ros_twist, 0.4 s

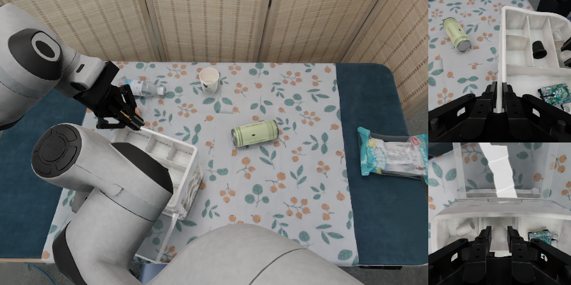R 390 156 231, 14 -5 -99, 37 93 1, 22. L 538 176 249, -23 -55 -81, -92 38 0, 8. Camera 220 -20 862, 39 0 -92, -2 -100 -1

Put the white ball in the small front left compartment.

right_twist: {linear: {x: -0.007, y: 0.002, z: 0.012}, angular: {x: 0.00, y: 0.04, z: 0.00}}
right_gripper: {position: 0.037}
left_twist: {linear: {x: 0.000, y: 0.000, z: 0.000}, angular: {x: 0.00, y: 0.00, z: 0.00}}
left_gripper: {position: 0.000}
